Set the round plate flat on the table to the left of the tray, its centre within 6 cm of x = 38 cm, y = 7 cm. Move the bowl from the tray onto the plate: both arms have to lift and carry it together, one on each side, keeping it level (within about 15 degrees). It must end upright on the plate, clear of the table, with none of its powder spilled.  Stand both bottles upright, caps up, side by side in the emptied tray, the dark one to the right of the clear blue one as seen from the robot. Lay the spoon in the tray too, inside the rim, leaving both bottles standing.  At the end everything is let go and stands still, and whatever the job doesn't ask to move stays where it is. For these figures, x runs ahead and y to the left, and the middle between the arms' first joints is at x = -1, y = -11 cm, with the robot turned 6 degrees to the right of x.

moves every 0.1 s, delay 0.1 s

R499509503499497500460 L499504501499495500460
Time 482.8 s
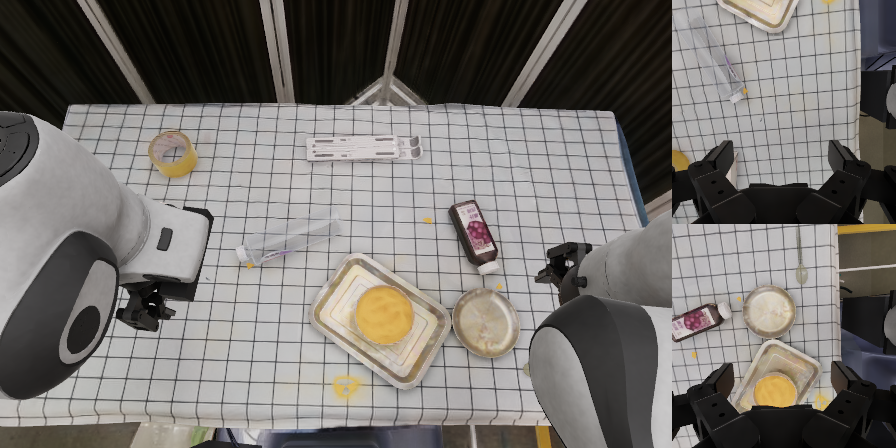C568 R570644271502600502491502400085e556561151 L449642283500600503487503401085e432562164

R498517506497494499460 L497508502497490499460
R497530511495489498460 L495514503495482499460
R496542515493485497460 L493520504493477498460
R496550518491482497463 L493524505492473498465
R496554519490481496472 L494526507492472497474
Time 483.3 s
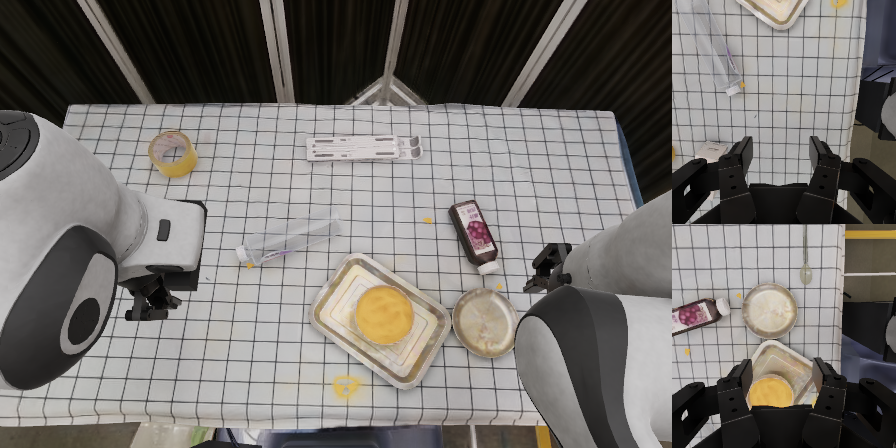C568 R570649273503600499499499400049e557559157 L447644283500600500502500400047e433560166

R496554519490480496481 L495526509492471498484
R496553520490480496490 L496526510492471498494
R496551521490480497500 L496525510492471498500
R496550522490481497500 L496525511492471498500
R496549523491481497500 L496524511492471498500
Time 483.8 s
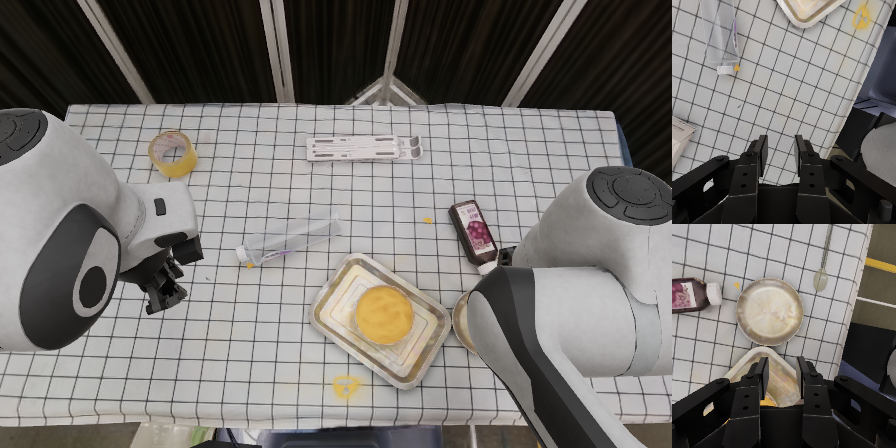C568 R568668278508599490521488403026e559554176 L444653284504600492536491407026e436557174

R496550523491481497500 L496524511492471498500
R496550523490480497500 L496524511492471498500
R496551523490480497500 L496525511492470498500
R496551524490480497500 L496525511492470498500
R495552524490481497500 L496525511492471497500
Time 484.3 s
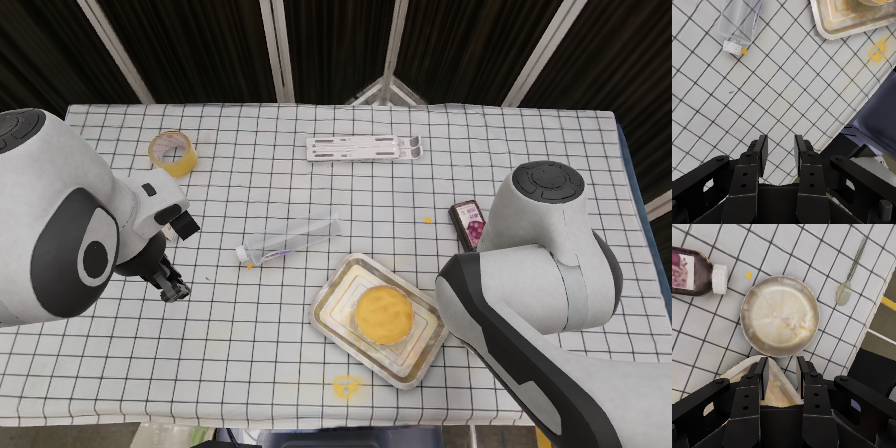C568 R567684284514597482541478411026e560553197 L442660286511598485565482426026e438555183

R495553524490481497500 L495525511492471497500
R495552523491481497500 L495525511492471498500
R496540519493485498500 L497519510494479498500
R497537515494487499500 L497518510494480498500
R498533513494488499500 L498517510495480498500
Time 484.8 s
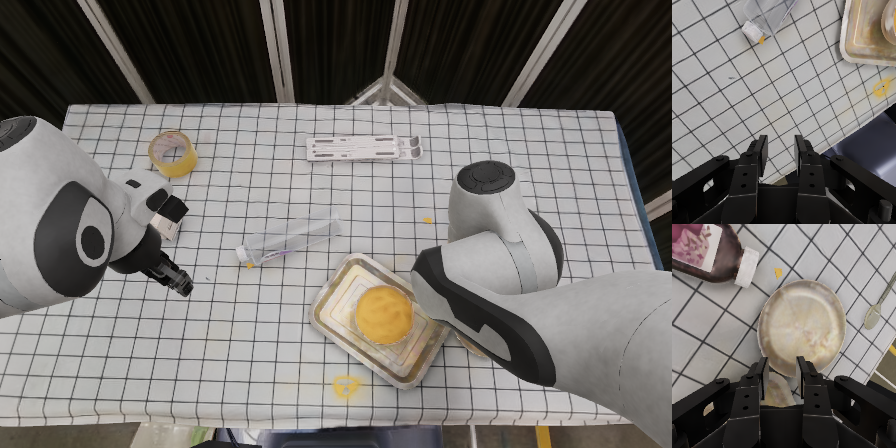C568 R566700290521595476556468424026e560558217 L440667288518597482584475452026e438553192

R499529511495488499500 L498516509495481499500
R499525508496490499500 L497518509495480498500
R499521506497492499500 L497518509495479498500
R499516505497494499500 L496518508495480498500
R499511504498495500500 L496517508495482498500
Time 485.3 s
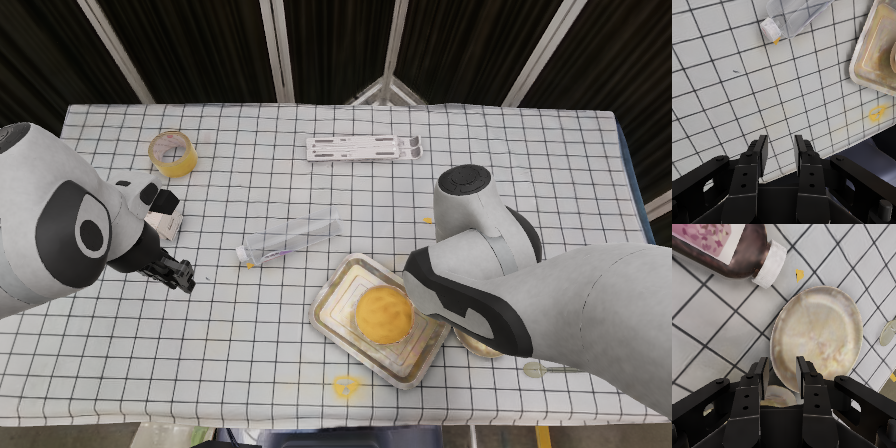C568 R566707291525593474563464431026e560562226 L439672290524595481592472474026e438553197

R499508504499496500500 L497515507495484498500
R499506504499497500500 L497514507496485498500
R499506503499497500500 L497513508496486499500
R499506503499497500500 L497512507497487499500
R499505502 L497511507497488499500
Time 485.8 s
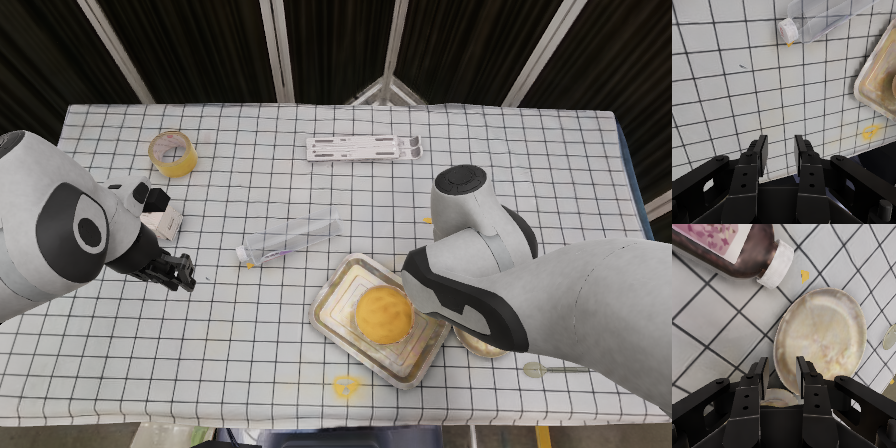C568 R566709292526593473564463433026e560563228 L438676291528594481595470491026e437553202

R500504502 L498509506498492498500
R500502501 L499507505498494499500
L499506505499496499500
L499505505499497499500
L500504505500497499500
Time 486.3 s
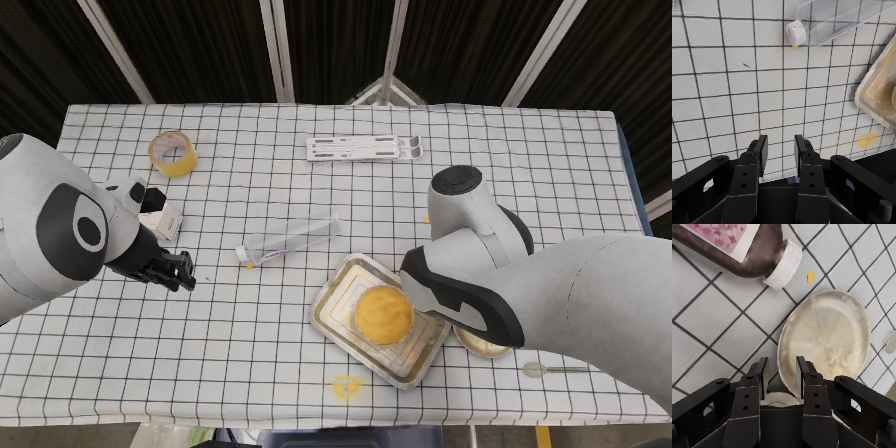C568 R566710293526593473565462434026e560564229 L437678291529594481595470498026e437553204

L500504505500497499500
L499504504
L499503502
L500502501
hold
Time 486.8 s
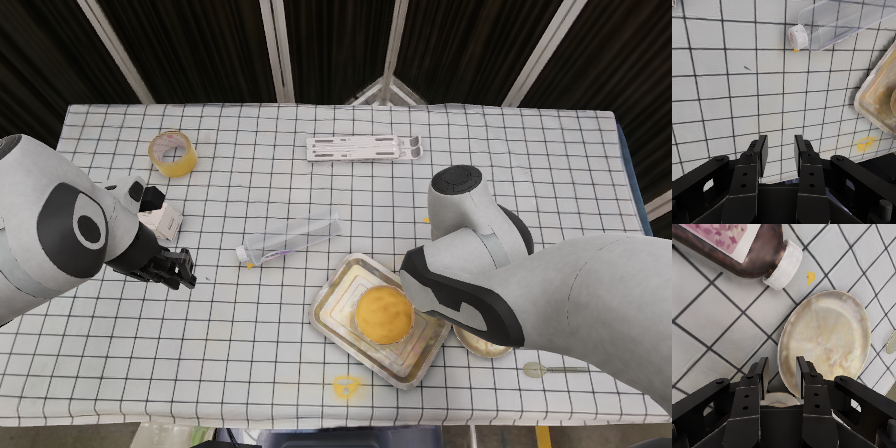C568 R566710293526593473566462434026e560564229 L437679292530594482595469500026e436553205

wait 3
R501503499
R503506498
R504511497
R506516496
R507518495
R507519495
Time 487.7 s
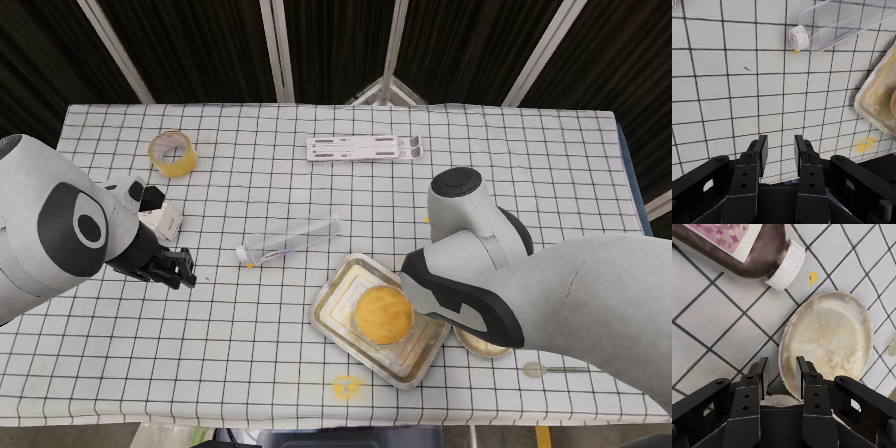C568 R566711293526593474566463435026e560565230 L437679293531593482595469500026e436553206

R506516496
R505512497
R504509498
R503508499
R503507499
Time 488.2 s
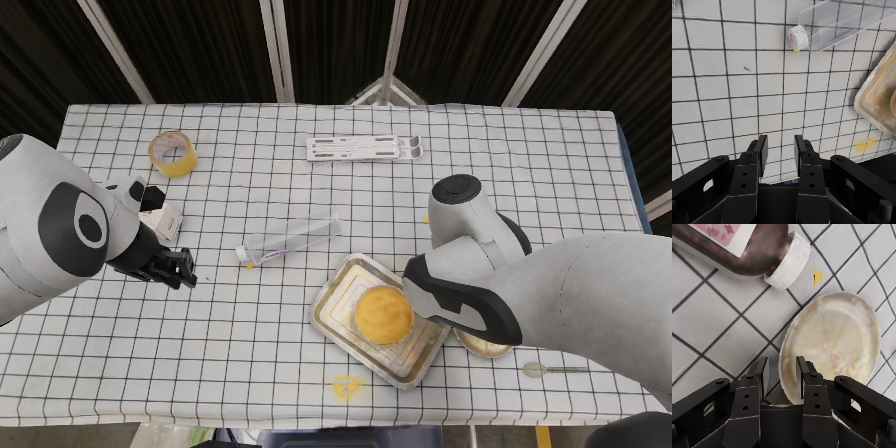C568 R567715292526593473567463436026e560566232 L437679293530593482595469500026e436553206

R503506499
R503506499
R503505499
R503505499501502499474
R502504499500502499474
R501503499500501499478
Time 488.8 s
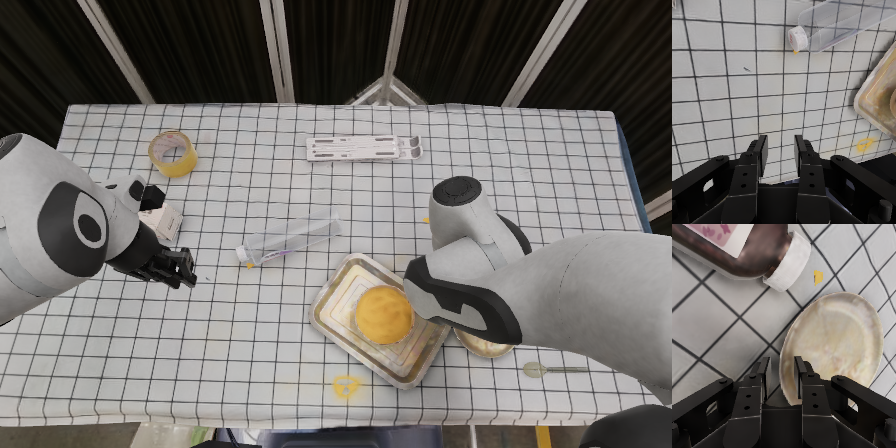C568 R567716292526593473566463435017e560566233 L437678293530594482595469500026e436553205

R500502500500500500487
R500500500500500500493
R500500500500500500493
R501499500500500500493
R503498501
R506498502
R509498502
R511498503
R513498504
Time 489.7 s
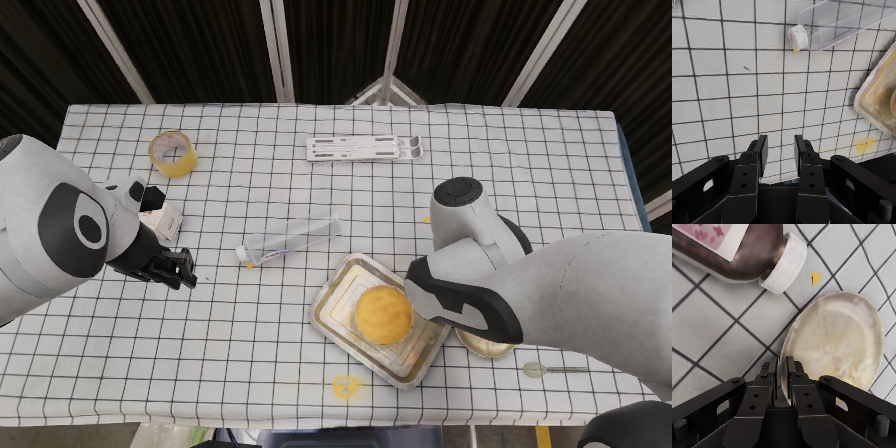C568 R568717292526593473565462434007e561567233 L437679292530594482595469500026e436553205

R511498504
R511498504
R510498504
R509499504
R508499504
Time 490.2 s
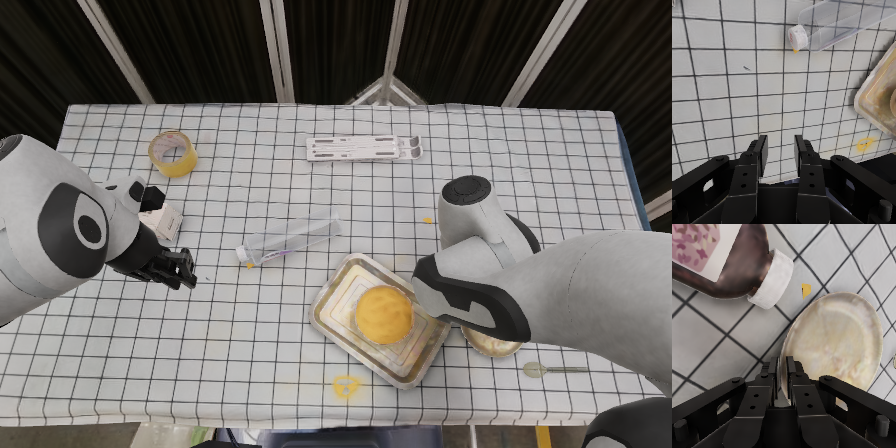C568 R572716292527593473563462433007e562567233 L437679292530594482595469500026e436553205

R506499504499497501493
R504499504499497501493
R503499503499497501493
R503499503499497501493
R503499503499497501493
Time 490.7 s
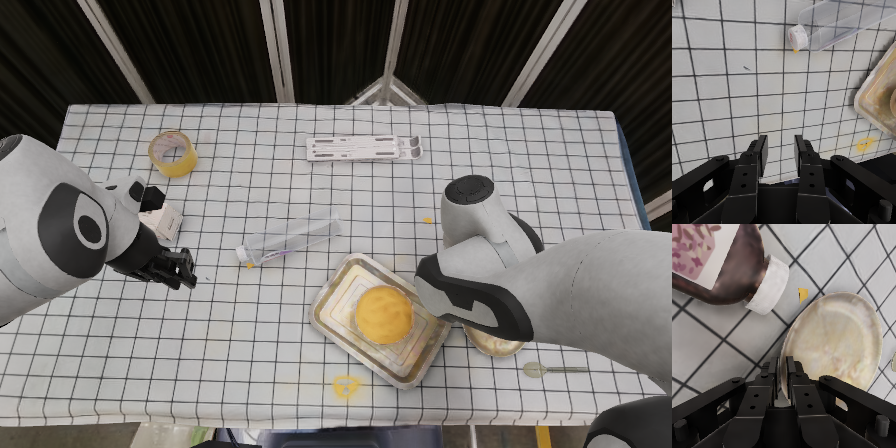C568 R573716292527593473563462433007e562567233 L437679292530594482595469500026e436553205

R503499503
R502500503
hold
hold
hold
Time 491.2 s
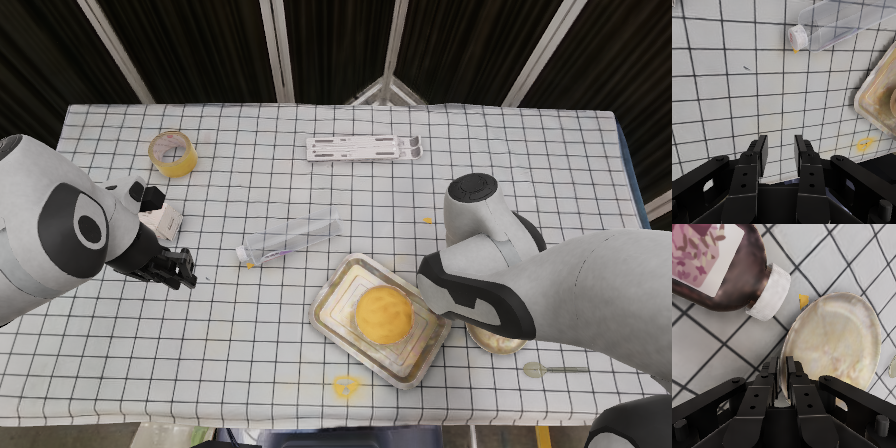C568 R574716293527593473565462434007e562567233 L437679292530594482595469500026e436553205

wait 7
R498483499
R498467499
R491450495500504501493
R484435491501508501493
R474438485501514501494
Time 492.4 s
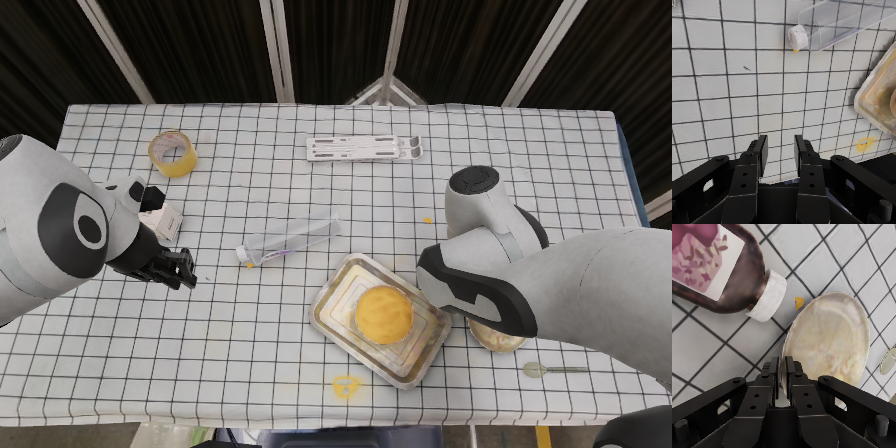C568 R573711294527592472565461434005e562565231 L437679292530594482595469500026e436553205

R466446478501518500500
R462456473501521500500
R460463470501523499500
R459466468501524498496
R460466467501524498496
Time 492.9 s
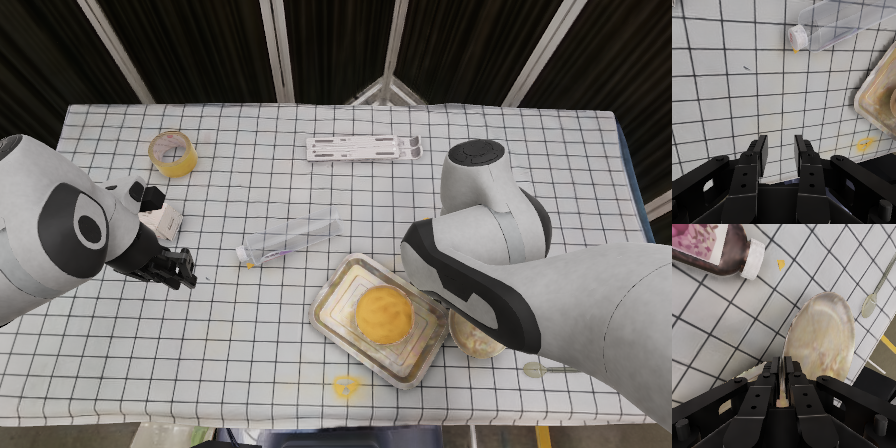C568 R561696291519593468551463422004e559559220 L437679292530594482595469500026e436553205

R460466467501525498496
R461465467501525498496
R461467469500525498496
R460469470500525498496
R458475474500525499496
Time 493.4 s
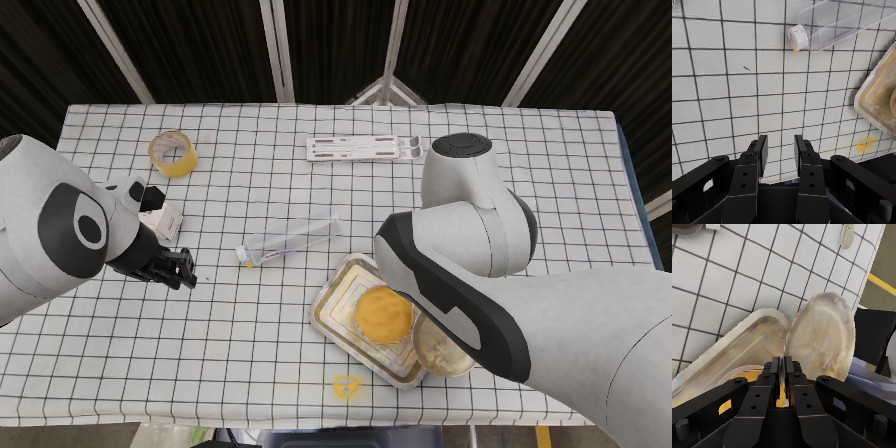C568 R546687284510593464527462411004e557557212 L437679292530594482595469500026e436553205

R456480478501525499496
R454486481500525498496
R453490483500525498496
R451491486500524498496
R450492489500524498496
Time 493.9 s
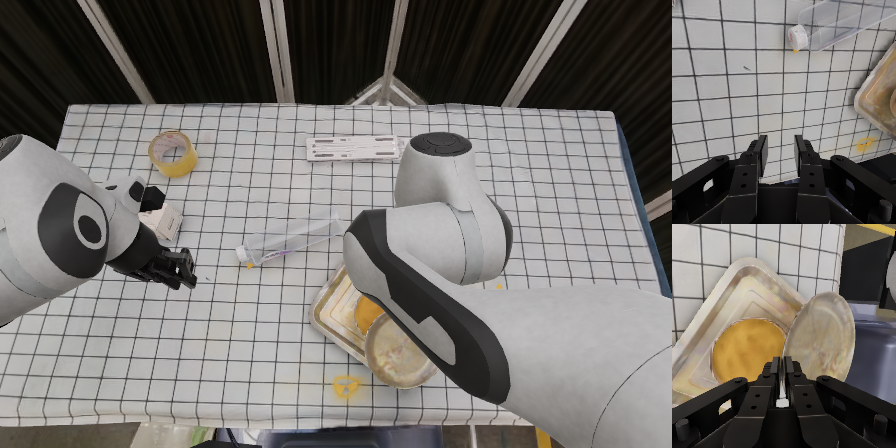C568 R529683280499593462502462407004e555556209 L437679292530594482595469500026e436553205

R450493493501525498496
R449494495501525499496
R449495496500525499496
R449496497500525499496
R450499500500525499496
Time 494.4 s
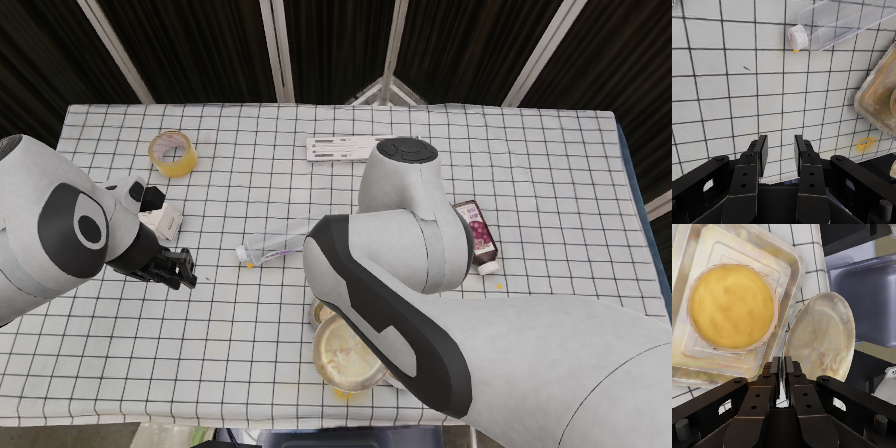C568 R511682279490593464476462410004e553556209 L437679292530594482595469500026e436553205

R450502502500525499496
R452506506500525499496
R453510510499525499496
R454513514499525499496
R455515516499525500496
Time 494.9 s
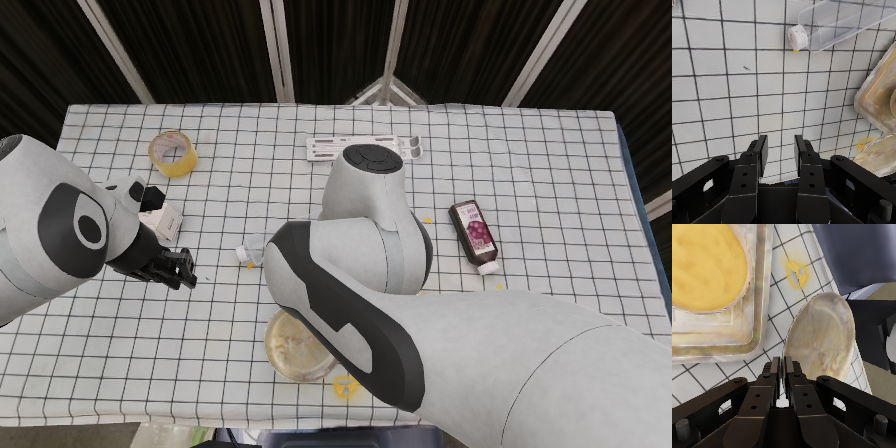C568 R494684282481593469453463420004e550558213 L437679292530594482595469500026e436553205

R454516518499525500496
R454515518499525500496
R454515518499525500496
R453514518499525500496
R456514516499524500496
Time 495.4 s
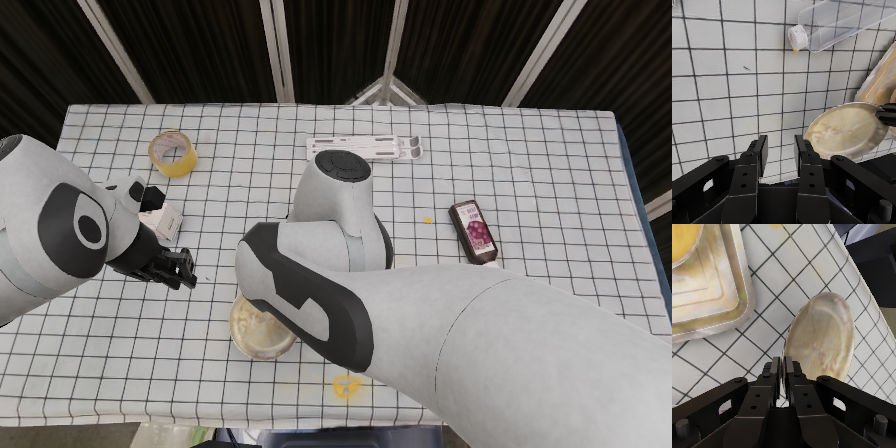C568 R479691289473593475432463436004e546562222 L437679292530594482595469500026e436553205

R459514515499522500496
R469516510499517500496
R478517507499512500496
R487518504499508500496
R492518502499506500496
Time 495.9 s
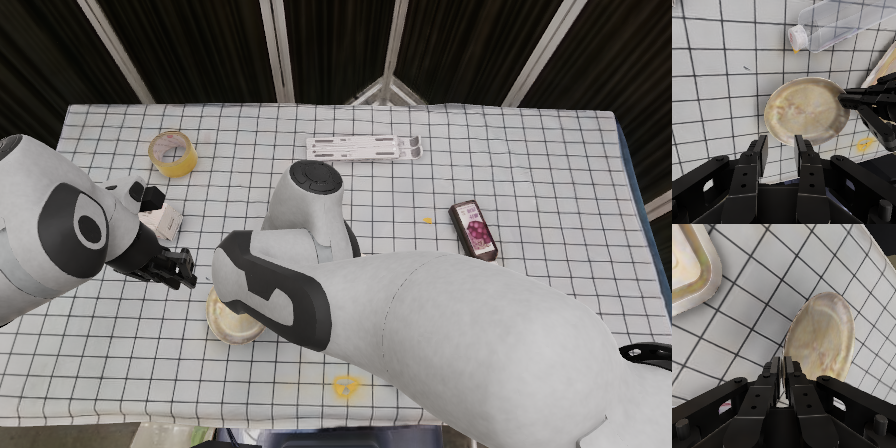C568 R468699294469593480422463450004e541568230 L437679292530594482595469500026e436553205

R494518501500505500496
R495518501500504500496
R494518500500504501496
R494517500500503501496
R494510500
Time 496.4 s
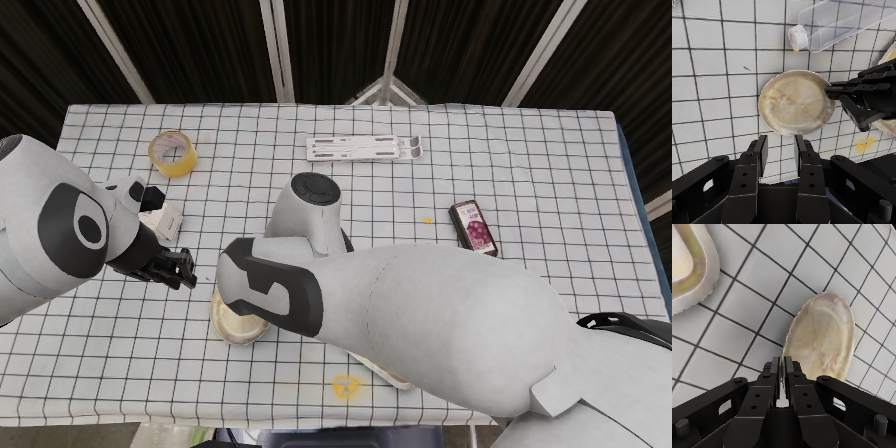C568 R468708294469593480420463453004e539572235 L437679292530594482595469500026e436553205

R495511500
R496512499
R496515499
R496513498
R496513498
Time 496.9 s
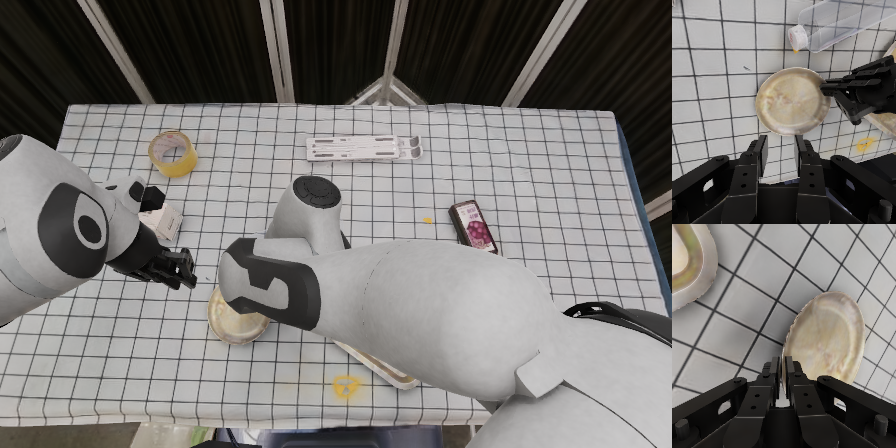C568 R467711295468593480420462453005e538574238 L437679292530594482595469500026e436553205

R496512497
R496512497
R496512497
R496512497
R496509497
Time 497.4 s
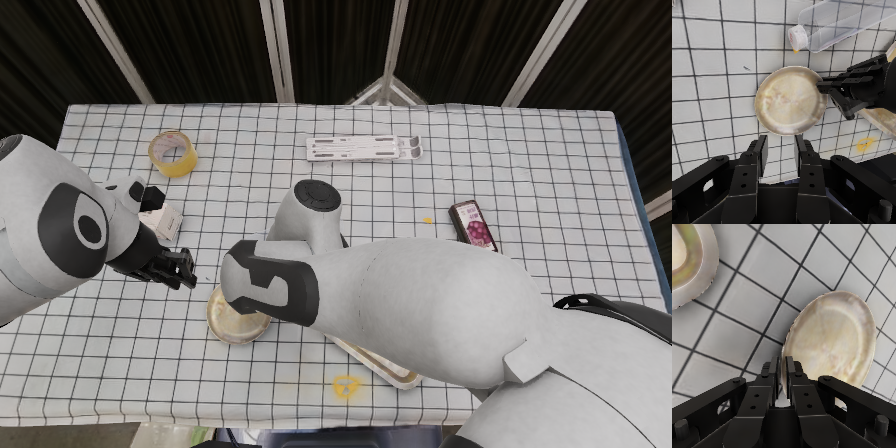C568 R467714295468593480420462453006e538575239 L437679292530594482595469500026e436553205

R496507496
R496505496
R496504496
R496504496
R496504496
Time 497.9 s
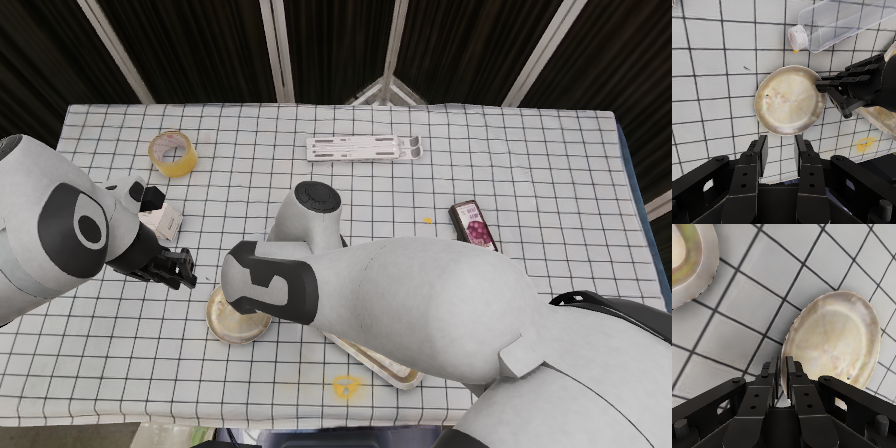C568 R467715295468593480420462453006e538576240 L437679292530594482595469500026e436553205

R497504496
R499503497
R501502498
R502501498
R503500498
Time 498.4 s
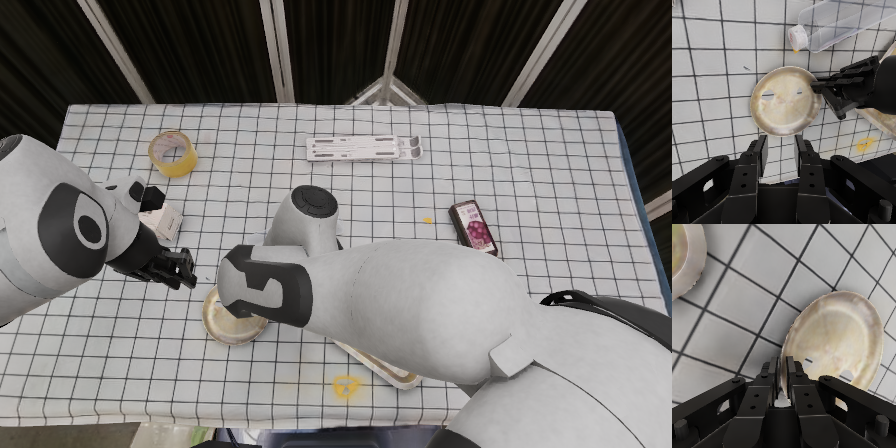C568 R466716294467593481420462454007e537577240 L437679292530594482595469500026e436553205

R503500499
R503500499
R503500499
R503500499
R503500499
R503500499
R503500499
R503500499500500499517
R503499499500500499517
R504495499500500499517
R505491501500500500513
R511477505501499500500
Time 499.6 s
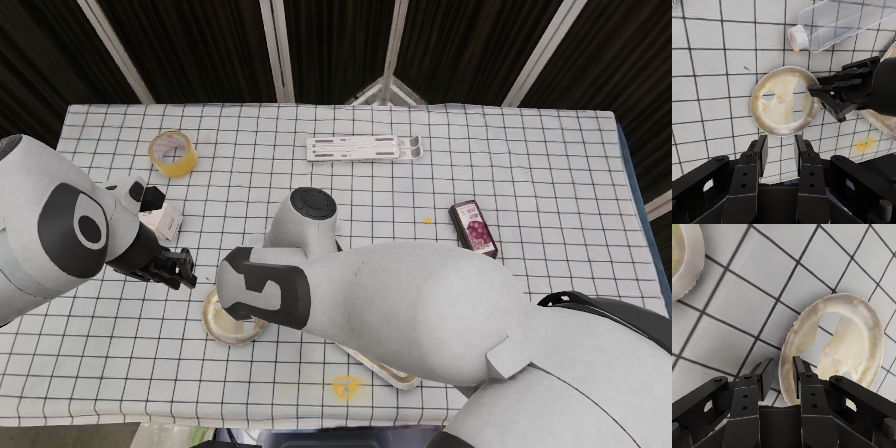C568 R466717294468593481420462454022e536576240 L437679292530594482595469500026e436553205

R516461509502497501500
R516456510502496501500
R519452506503490502500
R521454502504485503500
R525459498506479504500
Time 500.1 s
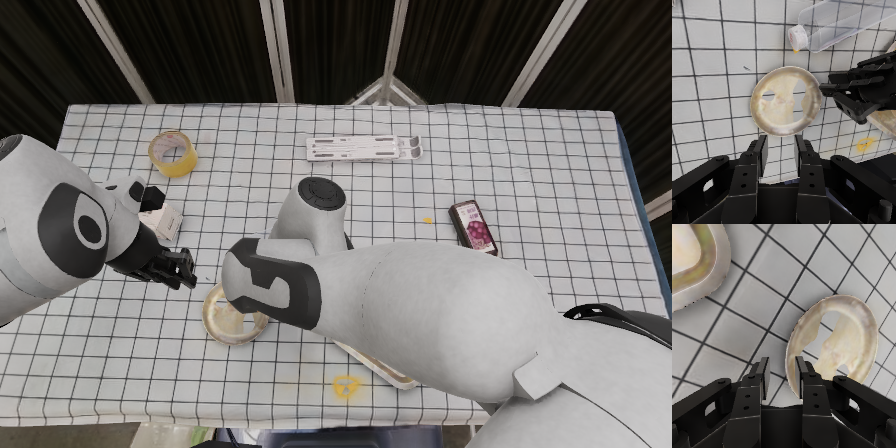C568 R469710296468593482422463449024e539573236 L437679292530594482595469500026e436553205

R528464496507475504500
R530470494508473505500
R531475493508472505500
R533479492508472505500 L507502500
R533481492509472505500 L514503499
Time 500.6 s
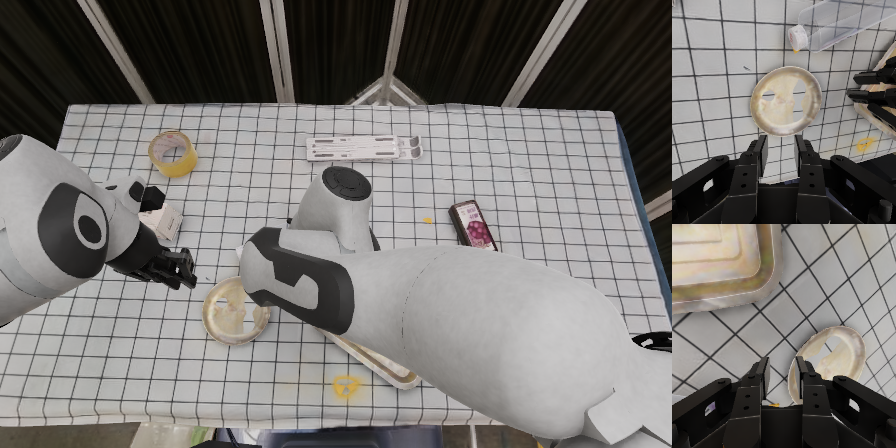C568 R478704295468593482443465425024e544568231 L437679292530594482595469500026e436553205

R533481493509472505500 L528506498
R533481493509472505500 L539508497
R533481493509472505500 L547509496
R533481492509472505500 L549509496
R532481492508473505500 L549508495
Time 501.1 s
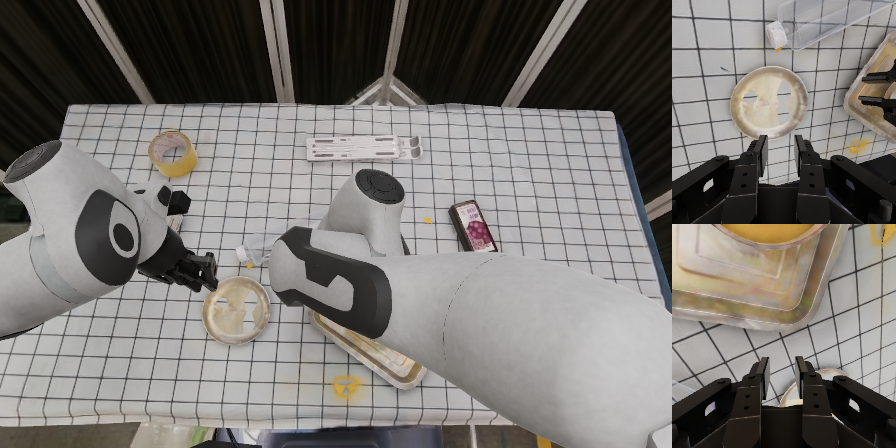C568 R489703294468593482474473407024e549565228 L448681291530594482595469498026e438553205

R532482492508473505500 L548508496
R532482493508473505500 L548509496
R531482493509472505500 L548509496
R531482493509472505500 L548510496
R531482492509472505500 L548510496
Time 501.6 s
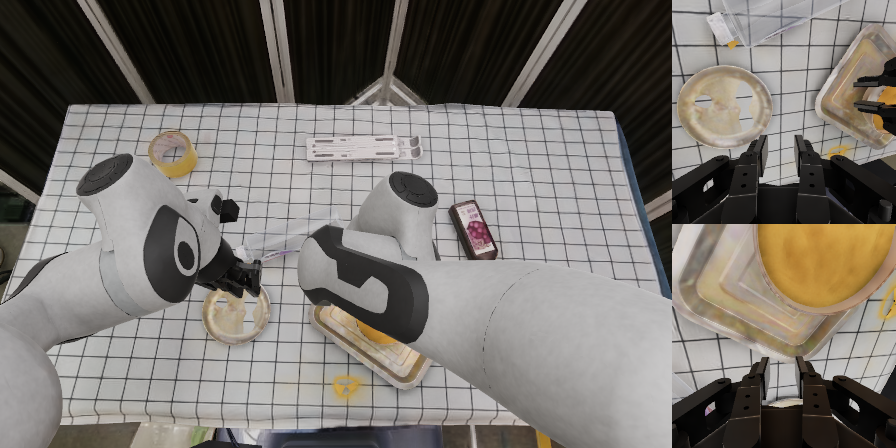C568 R500702292469593482508483402024e552562224 L466684289530594482595470498026e440553206

R531482492508473505500 L548510496
R531482492508473505500 L548510497
R531483492508473506500 L549510497
R531483493509473506500 L549510498
R531483493509473506500 L550510499
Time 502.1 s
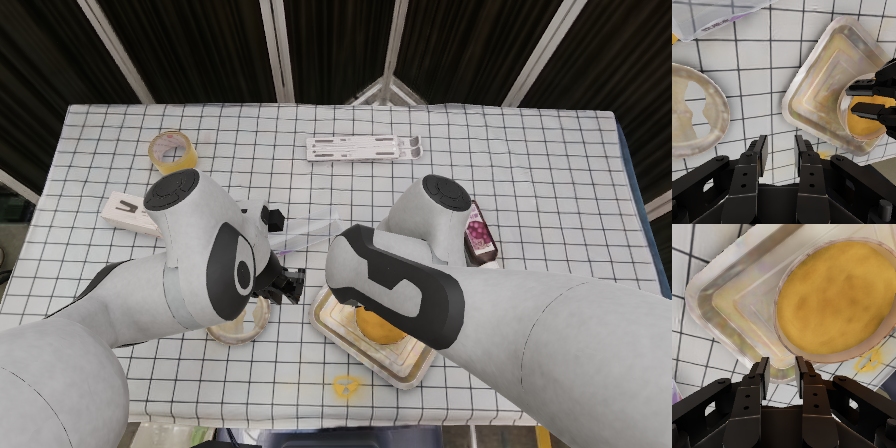C568 R511701290469593482541496409024e555560220 L482688287529594482595470498026e443553209

R531483493509473506500 L551509500
R531483492509473506500 L552509501
R531483492508473505500 L553509502
R532484493508473505500 L550512502498498498500
R532484493508473505500 L546516503498498498500
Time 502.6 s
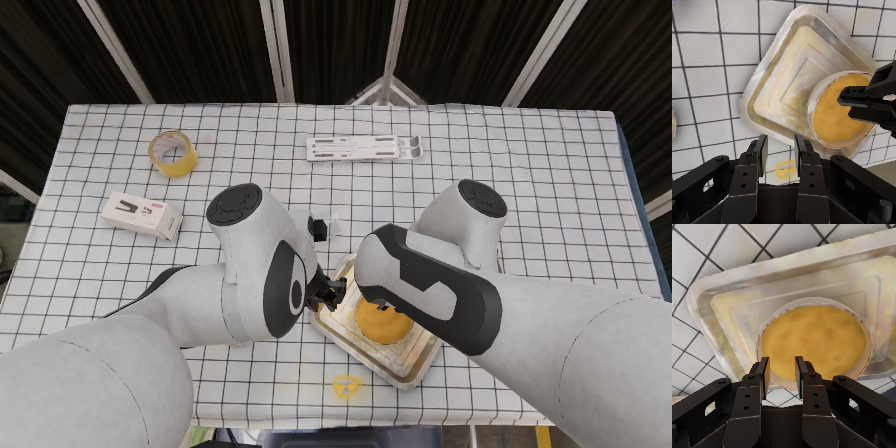C568 R522700288469594482569509428024e557558216 L499692284529594483596471498026e446554214

R533484493509473505500 L535520504498498498500
R533484493509473505500 L525524504498498499500
R534484493509473505500 L517518505498498499500
R532484493508474505500 L512511505498498498500
R525485494506481504500 L510504505
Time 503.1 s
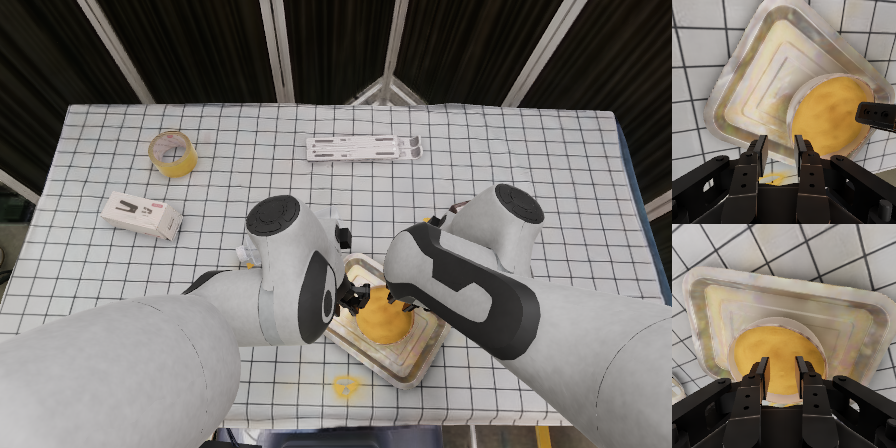C568 R532698286469594483588521457024e559557213 L508698284529594482596471498026e449557222

R522487495505481503500 L509499505
R519489495506481503500 L508498505
R517490495505482503500 L508498505
R514493496504484502500 L507498504
R511495497504486502500 L505500502
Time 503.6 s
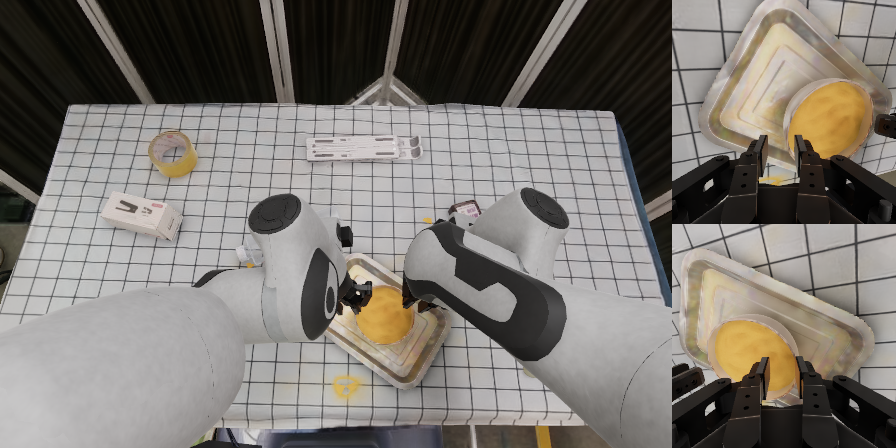C568 R539698285469593483594528479024e560556211 L509699285530594482595469500026e450557224

R509497498503487502500 L503500500
R508500499504488501500
R508501500503489501500
R507503501503490501500
R507501503502493501500
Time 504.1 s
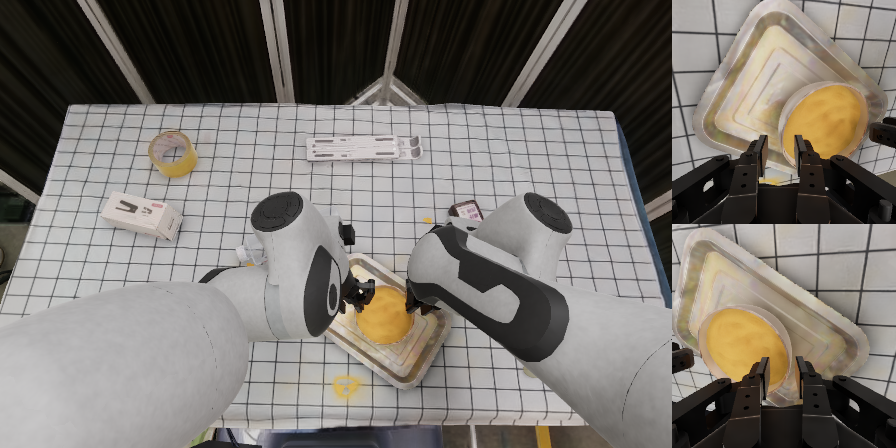C568 R540700283469593483595531495024e560556211 L510699285531593482595469500026e450558225

R506499504502496500500
R506497504
R506496505
R506495504
R505495504
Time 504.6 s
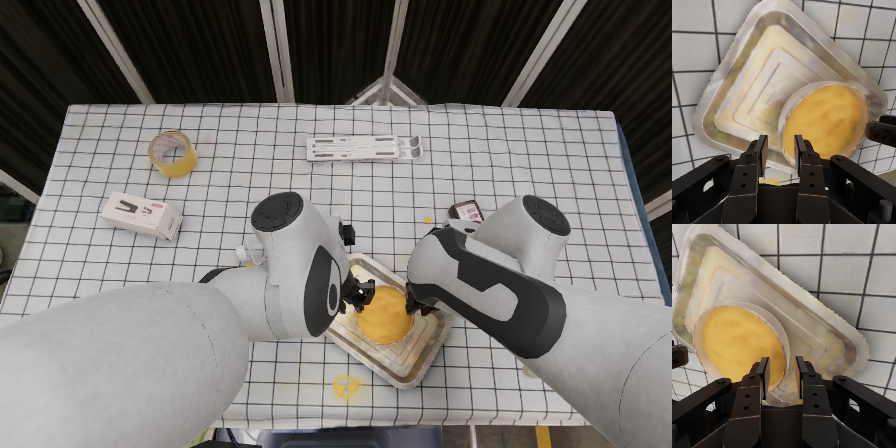C568 R540701283469593482595531499024e560556212 L510699285531593481595469500026e450558225

R505495504
R503495503
R501496502
R499496501
R498497500
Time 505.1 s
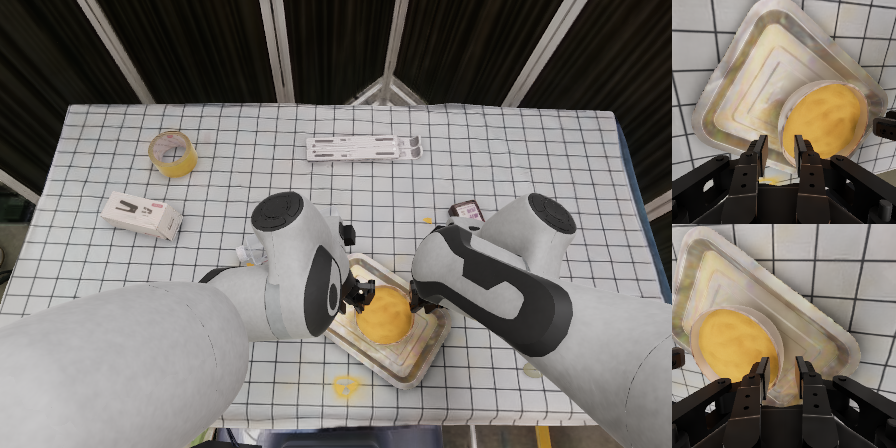C568 R542700284469594483595531500024e561556212 L510699285531593481595469500026e450558225

R499498499
R499498498
R500499498
R500500498
hold
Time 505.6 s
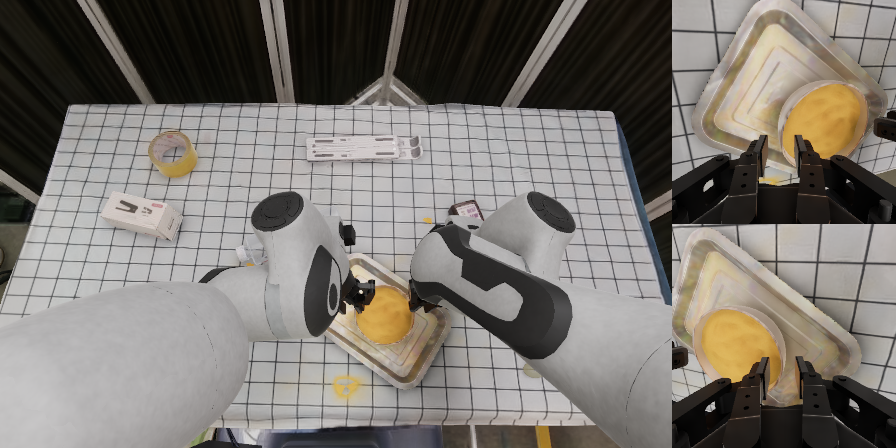C568 R541700284469594483595531500024e560556212 L510699285531593481595469500026e450558225

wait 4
R499503499 L500504499
R498506498 L501507498
R497510497 L502511497
R496513496 L504514496
R495514496 L504515497
R495515497 L504517498
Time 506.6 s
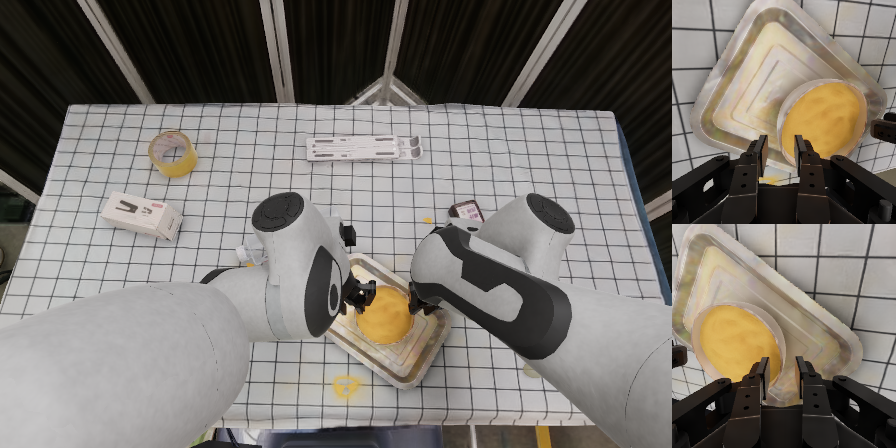C568 R541700283469593482595531500024e561556212 L511699284531593481595469501026e450558225

R494516499 L504518499
R494516499 L505518499
R494514500 L505516500
R494513500 L505515500
R494512501 L505514501
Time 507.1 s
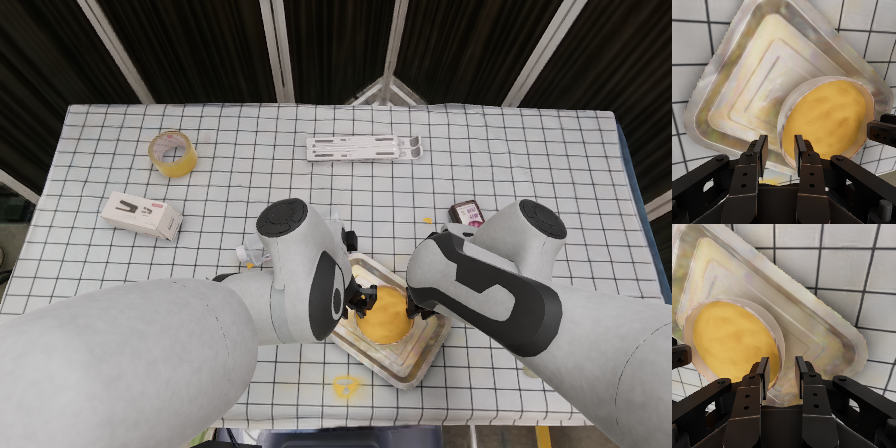C568 R540703282470593481595531500024e561557214 L511702283531593480595469501026e451559228

R495511501 L504512502
R495509502 L504511502
R495508502 L504509502
R495508502 L504508502
R495507502 L504508503
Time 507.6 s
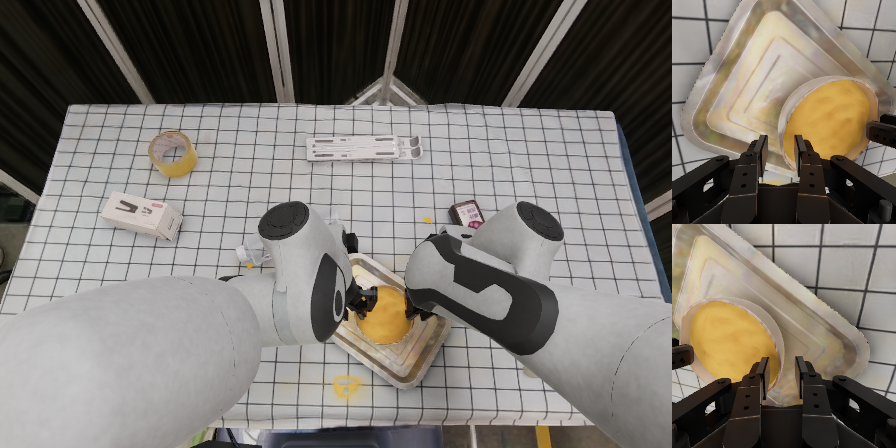C568 R540704281470593481595531500024e561557215 L512704283531593480595469501026e451559229

R495507501 L503508503
R496505501501500501476 L503507502502500500475
R498502501500500501476 L502506501501500500475
R500500501500500500480 L502503501500500500478
R501499501500499500489 L501501501500500500488
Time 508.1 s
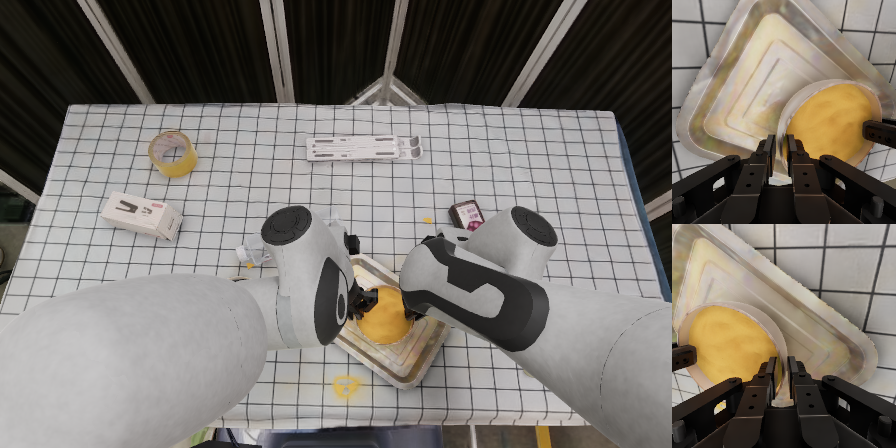C568 R539706282469594483595531499008e561558216 L512705283531593482595469500009e452560230

R501499501500499500494 L501500501500500500493
R501499501500499500494 L501500501500500500493
R501499501500499500494 L501500501500500500494
R501499501
R501499501
R501499501
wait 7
R499492500 L499493500
R499485500 L499485500
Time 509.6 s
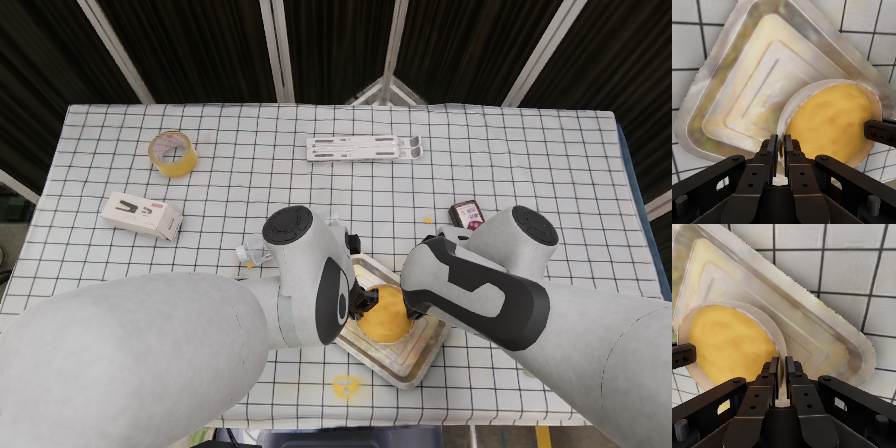C568 R539706282470594483595531500006e561558216 L513706283531593482595469500007e452560231

R499475499 L498475500
R497465498 L497465499
R489464497 L489464498
R482466497 L481465497
R467475496 L467474496
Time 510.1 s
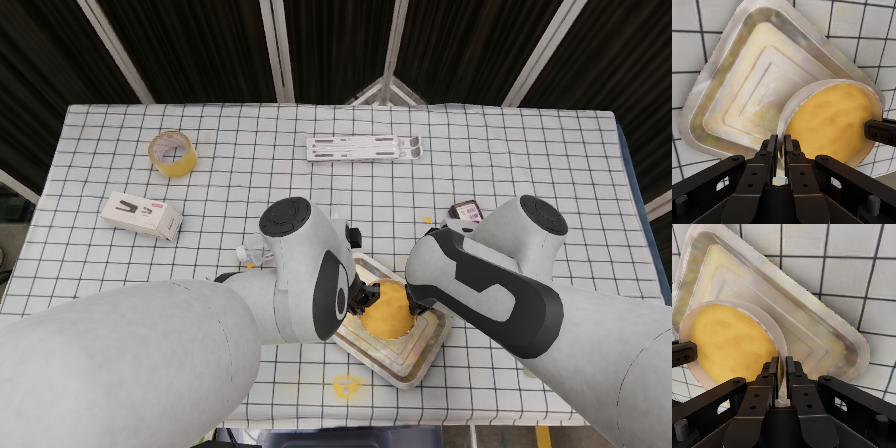C568 R539700283469594483595531501006e560556212 L513700285532593482595468500007e451558226

R455484494 L454482494
R452490493 L452489493
R449494493 L448491494
R447495495 L447492496
R451497496499503502494 L451492497
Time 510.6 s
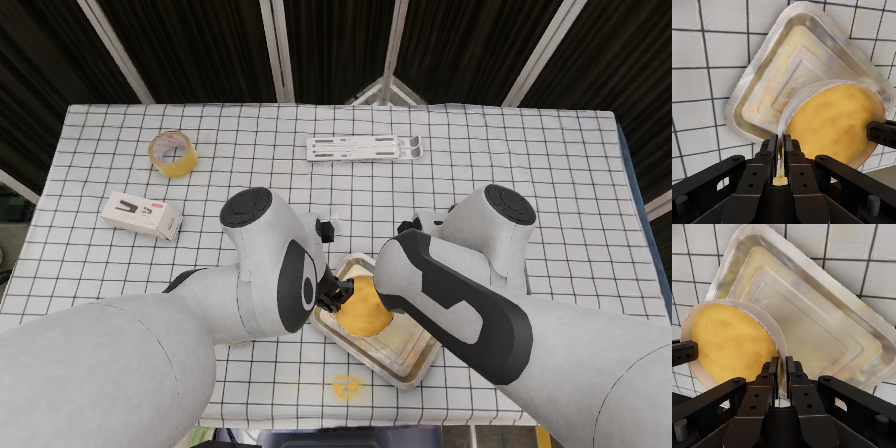C568 R527695284471594482595530502006e557556209 L500696285531593481595468501006e447556220

R449498497499503502494 L449493498
R448499497499503502494 L447493498
R451499497499503502494 L451493498
R449499497499503501494 L449493497
R448499497499503501494 L447493497
